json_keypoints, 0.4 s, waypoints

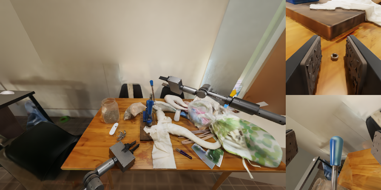R 783 -161 359, 73 69 1, 41 -43 -81, 78. L 455 46 16, 70 -66 -25, -69 -73 0, 24. Base. Camera 75 1 632, 87 0 -50, 0 -100 1
{"right": {"points": [696.1, -243.3, 357.6, 762.9, -139.9, 398.1, 803.4, -181.6, 319.2]}, "left": {"points": [370.7, 125.4, 46.8, 440.0, 29.8, 16.2, 470.1, 61.6, 16.3]}, "base": [0.0, 0.0, 0.000]}

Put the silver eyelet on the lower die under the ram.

{"right": {"points": [696.1, -243.3, 357.5, 762.9, -139.9, 398.0, 803.4, -181.6, 319.1]}, "left": {"points": [371.1, 124.8, 43.5, 441.2, 29.7, 13.7, 470.4, 60.7, 13.8]}, "base": [-0.2, 0.0, 0.000]}
